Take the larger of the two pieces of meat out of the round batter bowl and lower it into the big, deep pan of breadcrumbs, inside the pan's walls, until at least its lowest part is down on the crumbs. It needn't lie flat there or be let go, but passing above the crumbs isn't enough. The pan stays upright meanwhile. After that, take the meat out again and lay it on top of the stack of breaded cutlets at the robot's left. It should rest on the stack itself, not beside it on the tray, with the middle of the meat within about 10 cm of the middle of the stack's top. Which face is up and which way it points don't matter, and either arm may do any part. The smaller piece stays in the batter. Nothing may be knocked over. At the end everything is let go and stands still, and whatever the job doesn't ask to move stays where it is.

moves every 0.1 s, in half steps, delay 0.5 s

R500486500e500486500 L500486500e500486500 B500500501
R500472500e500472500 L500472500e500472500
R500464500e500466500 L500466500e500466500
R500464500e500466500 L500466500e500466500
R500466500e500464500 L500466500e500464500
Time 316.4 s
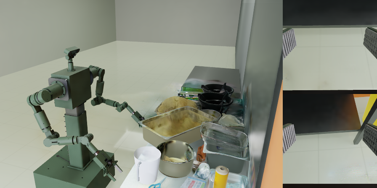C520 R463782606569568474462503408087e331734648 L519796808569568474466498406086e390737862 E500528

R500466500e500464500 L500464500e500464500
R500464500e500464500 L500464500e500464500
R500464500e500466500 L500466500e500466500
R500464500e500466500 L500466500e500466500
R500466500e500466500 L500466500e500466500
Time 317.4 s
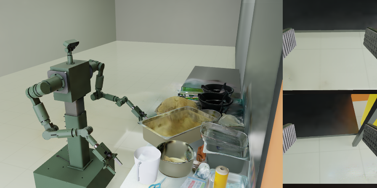C520 R463766606569568474462503408086e331719648 L519781808569568474466498406086e390722862 E500528

R500466500e500464500 L500464500e500464500
R500464500e500464500 L500464500e500464500
R500464500e500466500 L500466500e500466500
R500466500e500466500 L500466500e500466500
R500466500e500464500 L500466500e500464500
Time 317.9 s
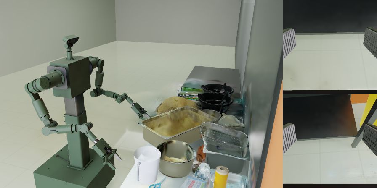C520 R463757606569568474462503408086e331710648 L519772808569568474466498406086e390713862 E500528

R500464500e500464500 L500464500e500464500
R500464500e500466500 L501464502e500466500
R500466500e500466500 L500466500e500466500
R500466500e500464500 L500466500e500464500
R500464500e500464500 L500464500e500464500
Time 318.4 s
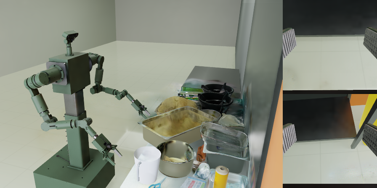C520 R464748606569568474462503408086e331701648 L519763808569568474466498406086e390704862 E500528

R500464500e500466500 L500464500e500466500
R500466500e500466500 L500466500e500466500
R500466500e500466500 L500466500e500466500
R500464500e500464500 L500464500e500464500
R500464500e500464500 L500466500e500464500
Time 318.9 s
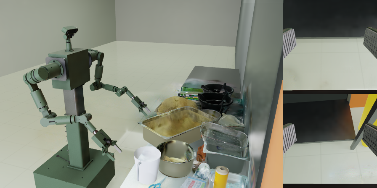C520 R464740606569568474462503408086e331693648 L519754808569568474466498406086e390696862 E500528

R500466500e500464500 L500466500e500466500
R500466500e500466500 L500464500e500466500
R500464500e500466500 L500464500e500466500
R500464500e500464500 L500466500e500464500
R500466500e500464500 L500466500e500464500
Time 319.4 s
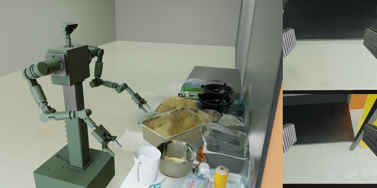C520 R463731606569568474462503408086e331684648 L519746808569568474466498406086e390687862 E500528

R500466500e500466500 L498464501e500466500
R500466500e500466500 L500464500e500466500
R500464500e500464500 L500466500e500464500
R500464500e500464500 L500466500e500464500
R500468500e500468500 L500470500e500468500
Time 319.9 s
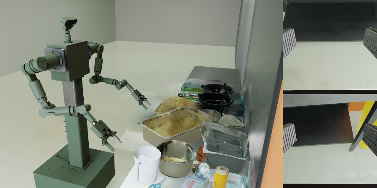C520 R463722606569568474462503408086e331675648 L519737808569568474466498406086e390678862 E500528

R500482500e500482500 L500484500e500482500
R500494500e500494500 L500494500e500494500
Re500500500 Le500500500
Re500500500 Le500500500
Re500500500 Le500500500
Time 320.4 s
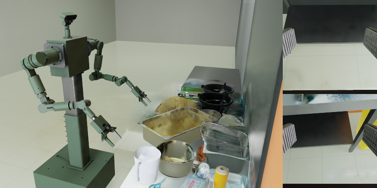C520 R463713606569568474462503408086e331667648 L519728808569568474466498406086e390670862 E500528

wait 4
R481500494 B505501506
R459500487500504500500 B510502510
R452502483500506500500 B515503514
R452500485500504500500 B518504517
R452500485500504500500 B518505518
R453500484500506500500 B518505518
R451500486 B518505518
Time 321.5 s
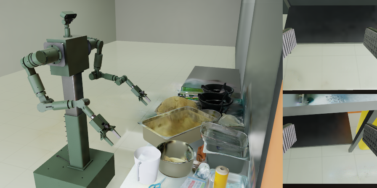C520 R461712605569568474461504408086e330666648 L519727809569568474466498406086e390668862 E500528

R452502486500504500500 B519505518
R453502483500506500500 B519505518
R454500485 B519505518
R452500487501504502500 B519505518
R453500486501506502500 B518505519
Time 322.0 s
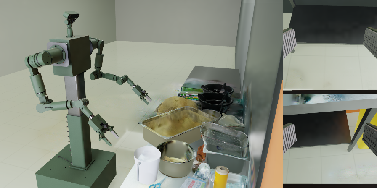C520 R460712605569568473461504408086e328667648 L522727815570568477470498405086e391668863 E500528

R453500486 B518505519
R451502486500504500500 B518504518
R451500484 B519504518
R453500485500504500500 B519504518
R453502484500506500500 B519505518
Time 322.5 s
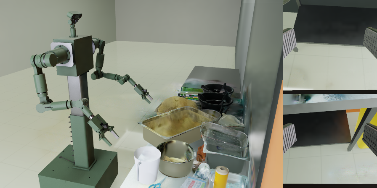C520 R460712605568568473460503408086e328666647 L526727822571568480474498403086e393668864 E500528

R452502486 B519505518
R452500486500504500500 B518505519
R452500485500506500500 B518505518
R453500487500506500500 B518505518
R452500484 B519505518
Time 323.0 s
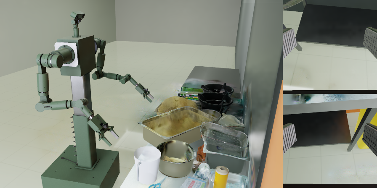C520 R460712604569568473461503408086e327664647 L529727829571568483478498402086e394668865 E500528

R451502484500504502500 B519504518
R451502484500506502500 B519504519
R453500487 B519504519
R452500487500504500500 B519505518
R451500485500506500500 B519505518
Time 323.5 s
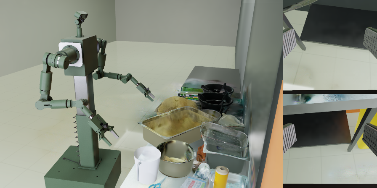C520 R460712605569567473461503408086e327661649 L532727836572568486482498402086e396668867 E500528

R451502484 B519505518
R452502486500504500500 B518505518
R452500485500506500500 B518504518
R452500485 B518504518
R450502485500504502500 B519504518
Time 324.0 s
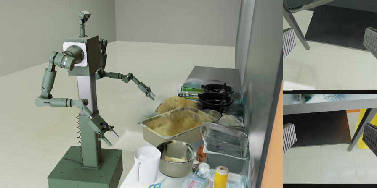C520 R459712605569568473461503408086e327655650 L535727845573568489487498401086e397668869 E500528

R450502484500506502500 B519505518
R453500486 B519505519
R451500486500504500500 B519505519
R451500485500506500500 B519504519
R451502485 B519504518
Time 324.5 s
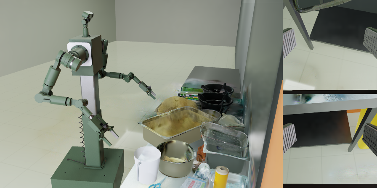C520 R459712605569568474461504408086e327648652 L537727852573568493491498400086e399668870 E500528

R451502484500504502500 B519504518
R451500486500506502500 B519505518
R452500485 B518505518
R452502485500504500500 B518505518
R452502485500506500500e476468520 B518504518
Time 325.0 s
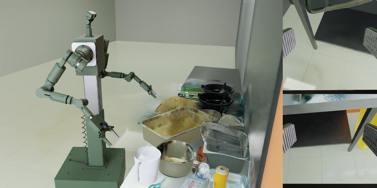C520 R459712605569568474461504408086e329640654 L539727860573568496496498400086e400668872 E500528

R450500486500506500500 B519504518
R450500486 B519504518
R450502485500504502500 B519505518
R450502485500506502500 B519505518
R452500484 B519505519
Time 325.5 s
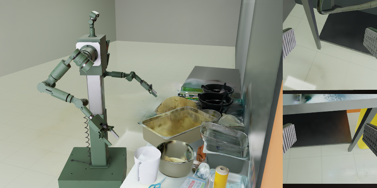C520 R459712605569568474461504408086e332631656 L541727868573568499500498400086e401668874 E500528

R453500484500504500500 B519504519
R451502486500506502500 B519504518
R451502485 B519504518
R451500485500504500500 B519504518
R451500484500506500500 B519504518
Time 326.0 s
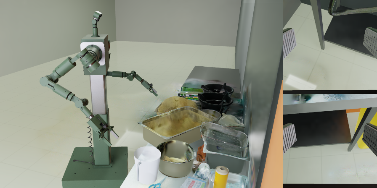C520 R459712605569568473461504408086e337622659 L542727875573568502504498400086e402668876 E500528

R451500486 B519505518
R451500485500504500500 B519505518
R451502483500506502500 B518505518
R451502485 B518504519
R451500486500504500500 B519504519
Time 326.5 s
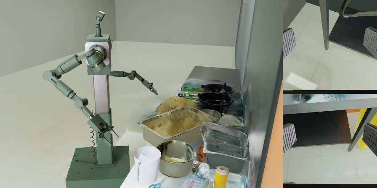C520 R459712605569568473461504408086e344612661 L543727884573568505509498400086e404668878 E500528

R452500484500506500500 B519504519
R452500485500506500500 B519504518
R452500485 B519504518
R450500484500504500500 B519504518
R450500484500506502500 B519504518
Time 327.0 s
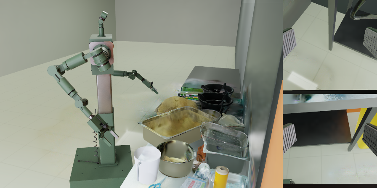C520 R459712605569568474461503408086e352604662 L544727892573568508513498401086e405668880 E500528

R452502486502506502500 B519504518
R454500486 B519505518
R452500485500504500500 B519504518
R450500484500506500500e498486510 B519504518
R452500484 B519504518
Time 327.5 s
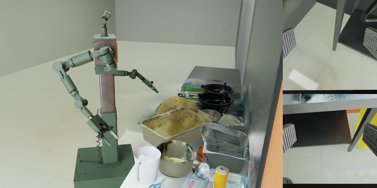C520 R459712605569568473461503408086e361597663 L544727900572568512517498402086e405668881 E500528

R452500485500504500500 B519504518
R452500485500506500500 B519504518
R452500485500506502500 B519505519
R473500491 B514503514
R494500499 B509502509
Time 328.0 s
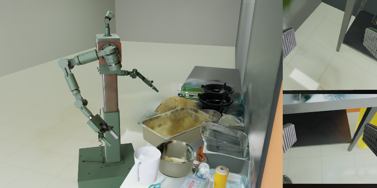C520 R459712605569568474461504408086e371592664 L544727908572568515522498402086e406668884 E500528

hold
hold
hold
hold
hold
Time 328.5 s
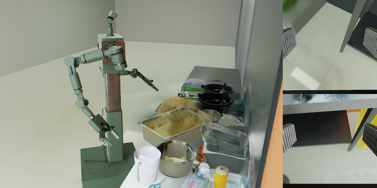C520 R461712606568568474461503408086e380590666 L544727915571568518525498403086e407668885 E500528

E266584
E266584
E313537
E384506
E455501
E492501
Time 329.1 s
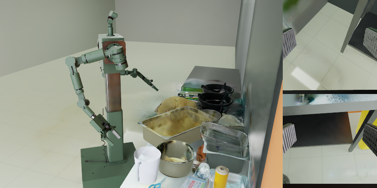C520 R463712606569568474462503408086e381590666 L543727916571568518526498403086e407668886 E495530

hold
hold
R507486496501502502489
R515472493502506503489
R528448488501512506492
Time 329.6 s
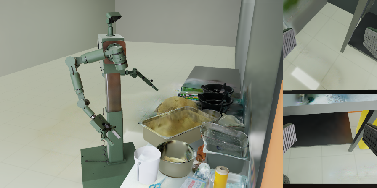C520 R463712606569568474462503408086e381589666 L543727916571568518526498403086e407668886 E453545

R536430483502516508500e497456523
R549418477504520510500
R558412472505522511500
R568416470505522511500
R573422467506522513500
R587430466506518510500
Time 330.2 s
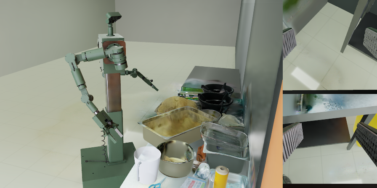C520 R467704604564571471455503411073e381584667 L543727916571568518526498403086e407668886 E453545

R593440464506514510500
R599452463507510507500
R603462461507508507500
R603472458507508507500
R605480457507506507500
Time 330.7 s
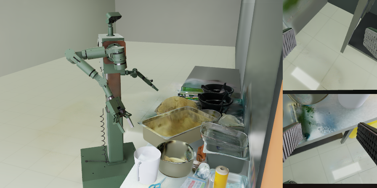C520 R484683595546580462436501424074e385577658 L543727916571568518526498403086e407668886 E453545

R604488455507506507500
R605494457507506507500
R603494458507506507500
R602494456506508506500e620506455
R589494462506508506500e602514468
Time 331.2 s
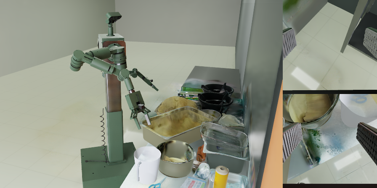C520 R510672583535587464427501432074e408573621 L543727916571568518526498403086e407668886 E453545

R582492469507506503500
R557494479
R535496488501502502500
R515498493
R504498500e502510496
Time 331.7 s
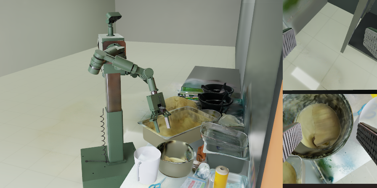C520 R537671571525591468421500438074e442568603 L543727916571568518526498403086e407668886 E453545

Re498512497
hold
hold
hold
hold
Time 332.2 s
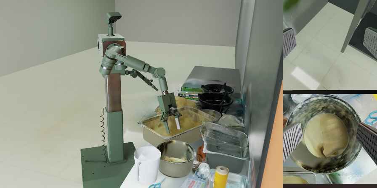C520 R548670567523592469420500441074e457568601 L543727917571568518526498404086e407668886 E453545

hold
R501514497501498502500
R501528497502496503500
R501548497501494506500
R500566496501492506500
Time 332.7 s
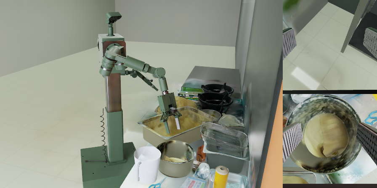C520 R548670567523592469420500440074e457569601 L543727917571568518526498404086e407668886 E453545

R499584494502488508500e548500501
R498596492503488510500
R500594493502488508500
R498596492502488511500
R498582492502490511500
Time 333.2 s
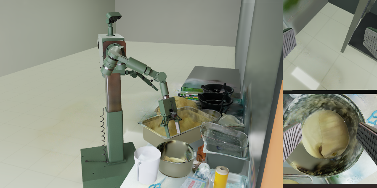C520 R549679566521593471422499437074e462569601 L543727917571568518526498404086e407668886 E453545

R499566491500490507500
R497546495500494504500
R495530496500498504500
R496514498
R497504499
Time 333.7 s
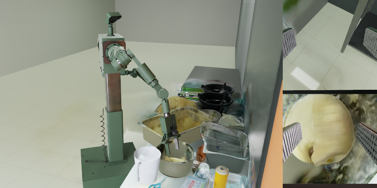C520 R548705564517596477430495429074e484567605 L543727916571568518526498403086e407668886 E453545

hold
hold
hold
R500514496
R500530493
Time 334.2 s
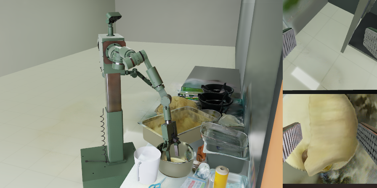C520 R549714564515596478433493426074e500570611 L543727917571568518526498404086e407668886 E453545

R498544489
R499552487500504500500
R496548486
R493544488
R492532491
R493522492
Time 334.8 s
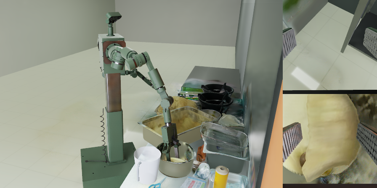C520 R549719563515596478433494426074e504574612 L543727917571568518526498404086e407668886 E453545

R497518495
R499518498
R500506500503500498494e493506497 Le499518503
R497494499503500498494e489494493 Le499518503
R498496497502500499487 L500504500
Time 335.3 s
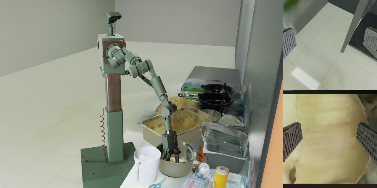C520 R550730560515596478432494427074e508584613 L543727917571568518526498404086e407668886 E453545

R497494499502500499487
R497496499502500499487 L500496500
R499500498501500502487 L500496500
R500500500501498502487
R500500500502498499487
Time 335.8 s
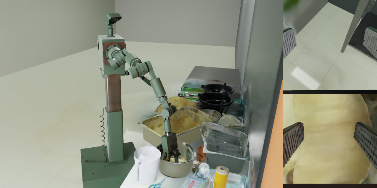C520 R549731560515596478432494427067e508586613 L543727917571568518526498404086e407670886 E453545

R501492502502500499487
R499482503502500499487
R501470502500500500494
R502462503500500500494
R504470502499500498494
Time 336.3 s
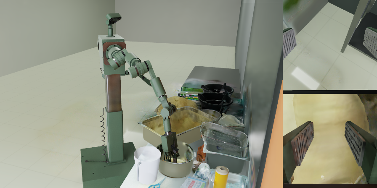C520 R549730560515596478432494427044e508585612 L543727917571568518526498404086e407670886 E453545

R503480501500500500504
R501490502
hold
hold
hold
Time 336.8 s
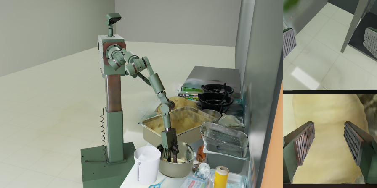C520 R549724560515596478432494427042e504579611 L543727917571568518526498404086e407670886 E453545

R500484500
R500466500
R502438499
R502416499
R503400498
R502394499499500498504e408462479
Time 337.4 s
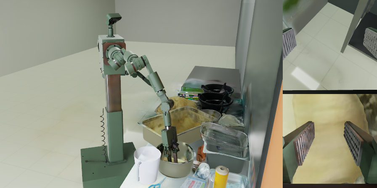C520 R549722560515597479432494427042e503577610 L543727916571568518526498404086e407670886 E453545

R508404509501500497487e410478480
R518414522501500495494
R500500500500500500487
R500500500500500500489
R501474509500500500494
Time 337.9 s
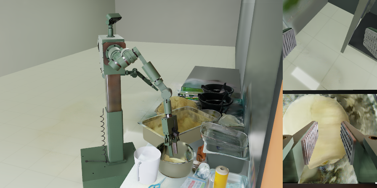C520 R548700561514597478432493427032e490565607 L543727917571568518526498404086e407670886 E453545

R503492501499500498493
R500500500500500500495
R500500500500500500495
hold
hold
